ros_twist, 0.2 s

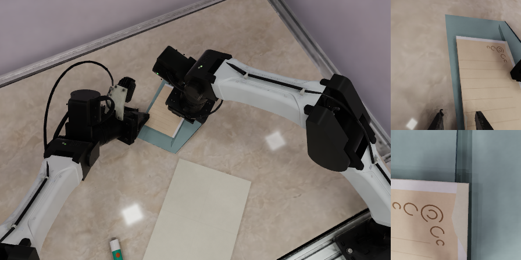R 457 -133 18, 17 13 -98, -77 -60 -21, 12. L 501 -29 21, 28 -74 -61, -81 -53 26, 31. Camera 147 1 766, 32 -17 -93, -45 -90 1

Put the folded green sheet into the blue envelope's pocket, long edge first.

right_twist: {linear: {x: 0.017, y: 0.010, z: 0.003}, angular: {x: 0.00, y: 0.00, z: 0.00}}
right_gripper: {position: 0.011}
left_twist: {linear: {x: 0.001, y: 0.002, z: -0.001}, angular: {x: 0.00, y: 0.00, z: 0.00}}
left_gripper: {position: 0.031}
